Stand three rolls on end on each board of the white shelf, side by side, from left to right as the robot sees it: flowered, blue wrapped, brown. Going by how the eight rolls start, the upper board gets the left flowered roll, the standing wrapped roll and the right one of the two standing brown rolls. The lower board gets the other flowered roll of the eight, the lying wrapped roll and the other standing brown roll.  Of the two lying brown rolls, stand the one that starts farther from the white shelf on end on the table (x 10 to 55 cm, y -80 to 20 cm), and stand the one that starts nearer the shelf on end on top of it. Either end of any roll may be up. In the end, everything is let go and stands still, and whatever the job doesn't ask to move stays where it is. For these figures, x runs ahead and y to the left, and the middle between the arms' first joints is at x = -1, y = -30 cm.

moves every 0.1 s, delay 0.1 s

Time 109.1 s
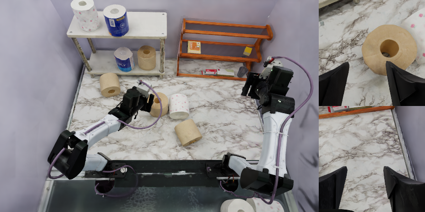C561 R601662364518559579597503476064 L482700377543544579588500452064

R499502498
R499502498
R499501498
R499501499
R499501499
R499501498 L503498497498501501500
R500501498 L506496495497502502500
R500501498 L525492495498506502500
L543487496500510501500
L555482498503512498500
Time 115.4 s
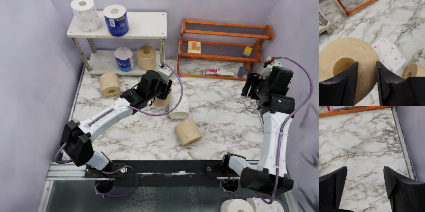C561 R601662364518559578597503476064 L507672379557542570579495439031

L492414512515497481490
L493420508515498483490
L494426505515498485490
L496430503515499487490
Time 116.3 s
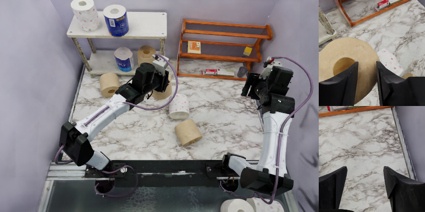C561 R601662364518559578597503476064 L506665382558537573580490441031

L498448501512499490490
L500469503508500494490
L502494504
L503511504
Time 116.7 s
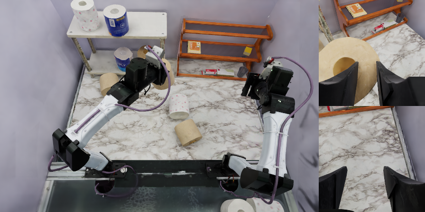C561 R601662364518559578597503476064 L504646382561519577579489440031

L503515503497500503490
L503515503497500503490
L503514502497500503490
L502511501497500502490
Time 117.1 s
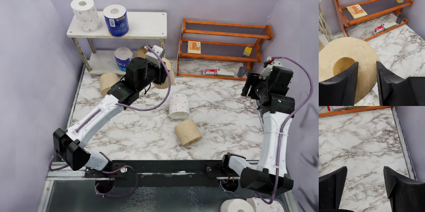C561 R601662364518559578597503476064 L505648383561520577579489440031

L500507499
L500504498
L500503498
L499503498
L499503499
L499503499
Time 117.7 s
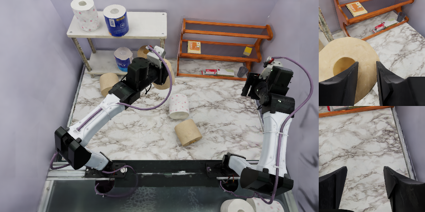C561 R601662364518559578597503476064 L505649383561521577579489440031

L500502499
hold
hold
hold
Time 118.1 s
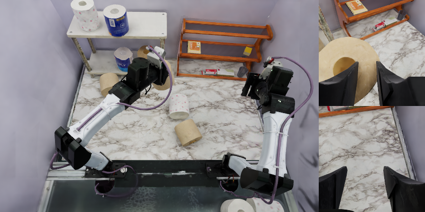C561 R601662364518559578597503476064 L505650383560523576580489440031

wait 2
L502488502502501494490
L504477505504502488490
L501458512509502481490
L497441519513501476490
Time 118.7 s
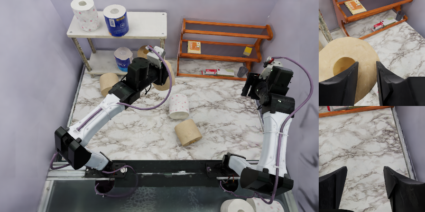C561 R601662364518559578597503476064 L505649383562521576579486440031

L488423526520499474490
L483410528525498474490
L476402531530494480490
L470398532533491485490
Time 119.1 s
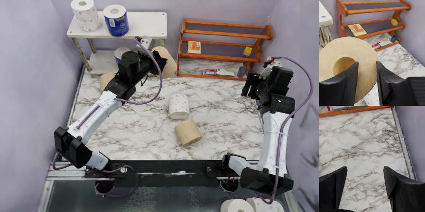C561 R601662364518559578597503476064 L501634391561500579577477441031

L461409538532485494490
L453422544529480502490
L450442554523476509490
L450458562516473513490
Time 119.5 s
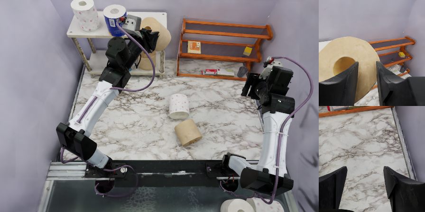C561 R601662364518559578597503476064 L489608406548473584584487448030

L464475566509478513490
L479490568502483512490
L495509561495490509490
L506524554491495507490
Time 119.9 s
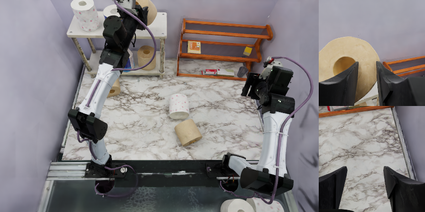C561 R601662364518559578597503476064 L482599424535467588592497462030

L507537538488497507490
L504539526487498507490
L499532514488498506490
L496519505492498505490
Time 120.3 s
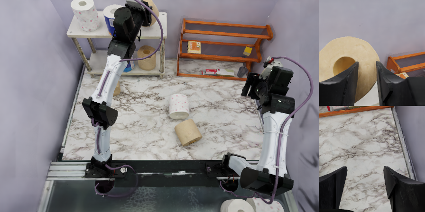C561 R601662364518559578597503476064 L486610437535480591593498464030

L495507501496498504490
L494501499498498503490
L494497499
L494495499501498502472
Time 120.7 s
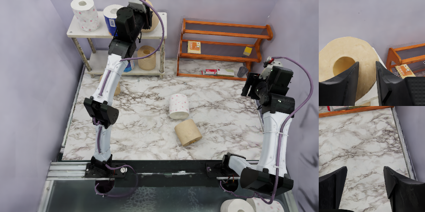C561 R601662364518559578597503476064 L486615438535487593593498464028

L495496501502498502472
L495498501502498502472
L495497501
L496497501
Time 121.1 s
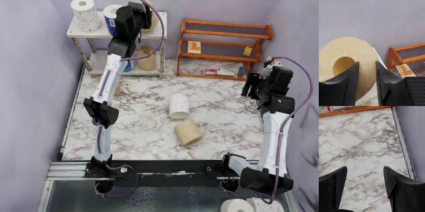C561 R601662364518559578597503476064 L485614438535487593593499465028

L497498501
L498497500
L499498500
L500498500
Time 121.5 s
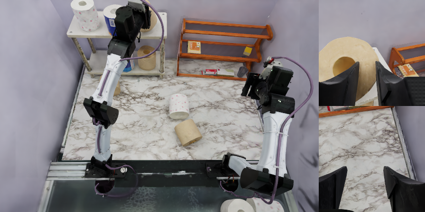C561 R601662364518559578597503476064 L484614438534487593594500466028

L500498500
hold
hold
hold
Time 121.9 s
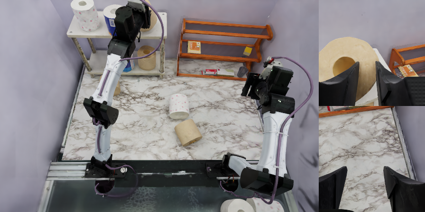C561 R601662364518559578597503476064 L484614438534486593594500466028

hold
L500498498
L500498498
L500498498
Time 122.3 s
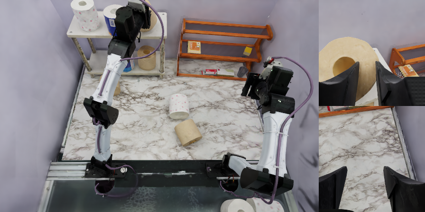C561 R601662364518559578597503476064 L484614439534486593594500466028

L500497498
L500495497
L500495497
L500495497
L500495497500501499540
L500495497500501499540
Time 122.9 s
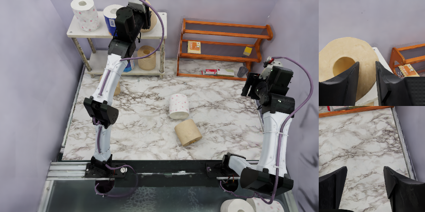C561 R601662364518559578597503476064 L485615439534487593594500466029

L500495497500500499540
L500498498499500500506
L500502499
L500505500
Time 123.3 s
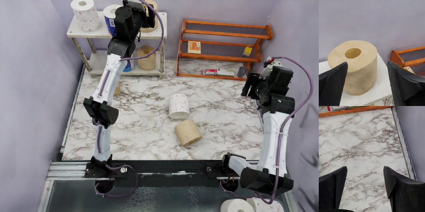C561 R601662364518559578597503476064 L484611438534483593594500466069

L501510502496500501500
L501513503496500501500
L501512502496500501500
L501510503
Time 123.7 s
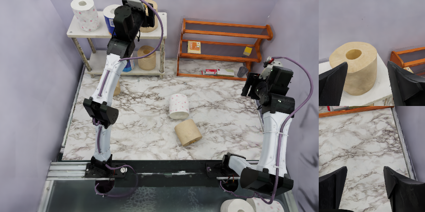C561 R601662364518559578597503476064 L484611438534484593594500466069

L501509502
L501507502
L501505502
L501504502
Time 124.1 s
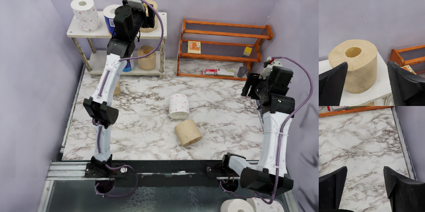C561 R601662364518559579597503476064 L484613438534486593594500466069

L501504502
L501504502
L501503502
L501503502
L501503502
L501503502
L501503502
L501503502
L501503502
L501503502
L500493501504500499500
L500484500508500497500
L499480497508500497500
L498476493508500497500
L492472479504500500500
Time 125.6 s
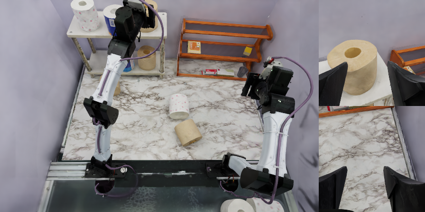C561 R601662364518559579597503476064 L485613438534484593594500466069

L488471466500500502500
L487479441493502509517
L488487420487503516517
L506508417485508525512
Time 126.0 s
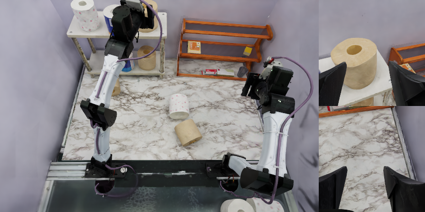C561 R601662364518559579597503476064 L481611429534492594594502466085

L525527426486513531500
L545556441485518537500
L552582455483520541500
L550589459485522544500
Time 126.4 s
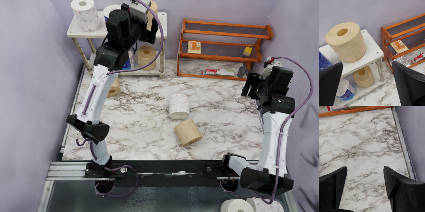C561 R601662364518559579597503476064 L488613409545507589587518455086

L546582454490524545500
L542567447496528544500
L540558443500531543500
L537553439504534542500
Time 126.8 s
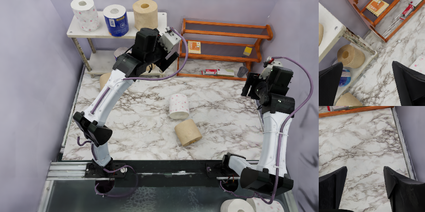C561 R601662364518559579597503476064 L505641396555540573561541432086

L534550438506537541500
L533549437508540540500
L532548438509542539500
L533549437511544537500
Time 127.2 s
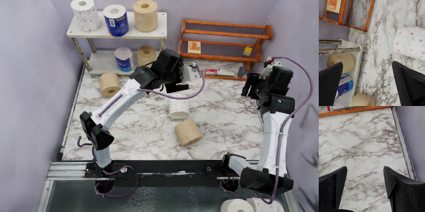C561 R601662364518559579597503476064 L520661375559563551507558419086

L533550436512546535500
L534552436513548532500
L535552436514549529500
L533552439513546524500
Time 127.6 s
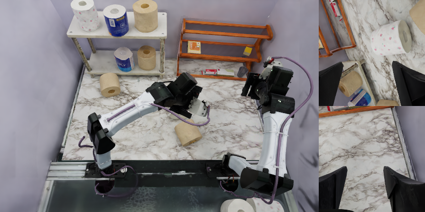C561 R601662364518559579597503476064 L531676354556576532455560434086

L533554442512543520500
L526552455509533514500
L522548467507525509500
L511539480503515506500
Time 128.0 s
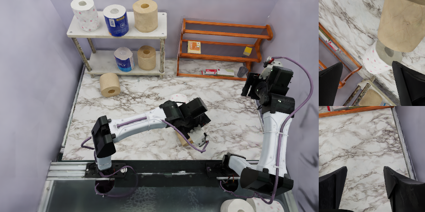C561 R601662364518559579597503476064 L536693337550585519425553460086

L504531488501508505500
L503519493500505503500
L503512495500504502500
L504507496500504501500
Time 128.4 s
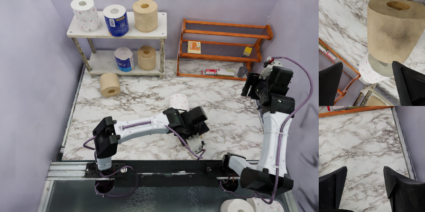C561 R601662364518559579597503476064 L536699335548586517422551463086

L504506496500504501500
L503507495500504502500
L503507495500504502500
L502507495500503502500
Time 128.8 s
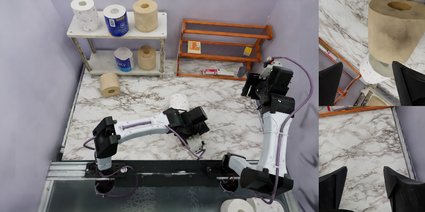C561 R601662364518559579597503476064 L537699336548586517422551464086

L502505496
L501503497
hold
hold
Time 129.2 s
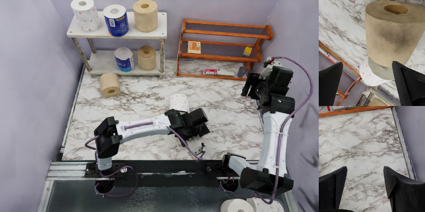C561 R601662364518559579597503476064 L537701334547587516420550466086

hold
L490510496496499509500
L480520492493499518500
L475532490490498529500
L474536488487498536500
L480534490487497537500
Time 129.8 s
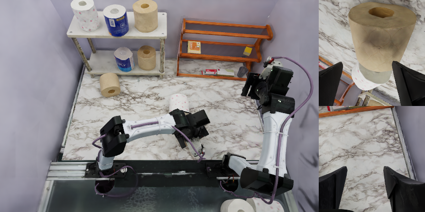C561 R601662364518559579597503476064 L535708333534593512414536464086

L481533491487497537500
L489527494490499529500
L497525497493502521500
L505520499497513511500
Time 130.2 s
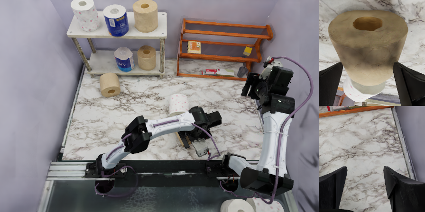C561 R601662364518559579597503476064 L535716333506600504408507462086

L510519500499523504500
L508517500500535501500
L506517499499544501500
L501517498498538502500
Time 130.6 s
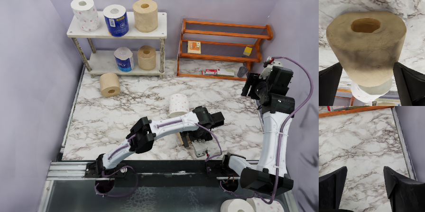C561 R601662364518559579597503476064 L536716333502600503403502478086

L496518497497528504500
L494518497497517504500
L493518497497511505500
L496507498498507501500
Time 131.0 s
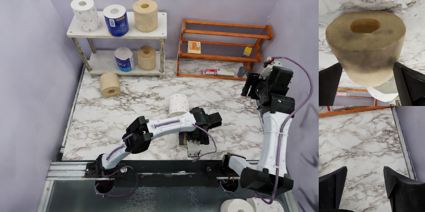C561 R601662364518559579597503476064 L537716333504600504400504502086

L498495499499505497500
L498475499501503491500
L498456499502502487500
L496447498503501486500
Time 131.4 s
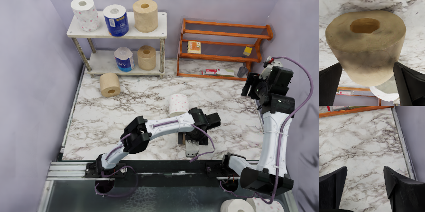C561 R601662364518559579597503476064 L537716333507600504400506506086

L494441499503501486500
L493455500502500490500
L492472500501500495500
L493487500
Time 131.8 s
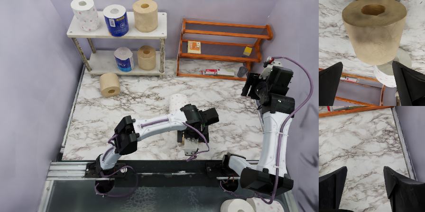C561 R601662364518559579597503476064 L537703332520598506402519508086

L493492501
L493492501
L493492501
L493492501
L493492500
L494493499
L495494499
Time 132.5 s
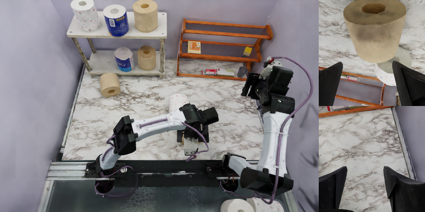C561 R601662364518559579597503476064 L537702332520598506402520508086

L497497499
hold
L499502500
L500502500
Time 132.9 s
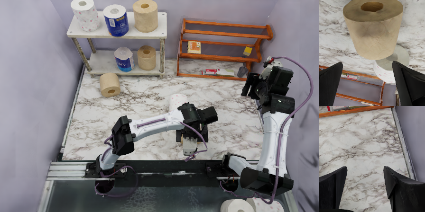C561 R601662364518559579597503476064 L536700332520598506402520508086

L501502500
L501502500
hold
L501502501
L501502501
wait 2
L502494502502499499478
L504487504503497499478
L519479502508495491483
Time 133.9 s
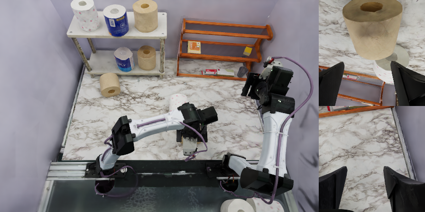C561 R601662364518559579597503476064 L536700332520598506402520508073

L535471502513493483500
L549476493517491473500
L560476484520490465500
L556478475520487458500
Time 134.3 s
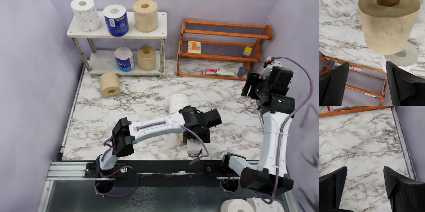C561 R601662364518559579597503476064 L542697330530594515405529508064

L554471473519485451500
L542470476516483447500
L533468479513483445500
L518473485509482446500
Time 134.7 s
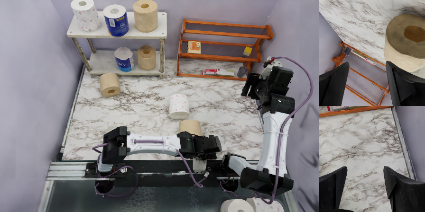C561 R601662364518559579597503476064 L551701317554579530416553511064

L507477489506482448500
L495485495504483453500
L487491499502485458500
L487498505501488467500
